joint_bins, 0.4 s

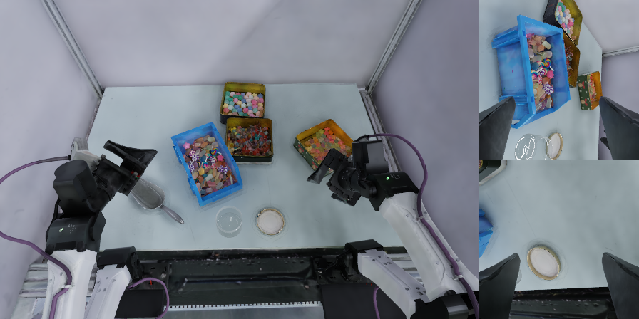R joints 7 50 39 -44 -7 39, 212 -240 138, 55 18 -81, -38 -81 -44, 84. L joints 4 28 35 -27 16 -52, 236 247 250, 92 -23 -32, 14 -57 81, 84. Camera -142 16 859, 53 -2 -85, -3 -100 1

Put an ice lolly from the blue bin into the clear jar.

119 145 134 138 117 96 98 116 148 130 140 126 148 96
